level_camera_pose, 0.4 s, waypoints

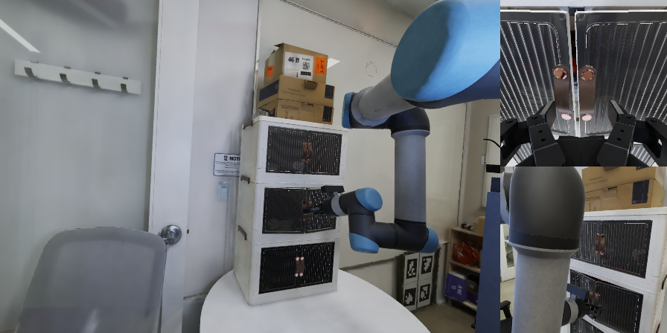R 284 206 870, -34 38 86, 93 0 37, 62. Camera 628, 0 3 100, 100 -6 0
R571551467466538586593500537062

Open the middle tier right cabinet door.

R572551470461538584591500542062
